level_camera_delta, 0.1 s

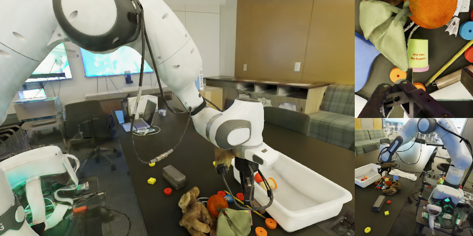R 214 455 504, 4 100 3, 21 -3 98, 66. Camera 552, -2 30 95, 100 6 0

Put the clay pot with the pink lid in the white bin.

R492511487498505503499
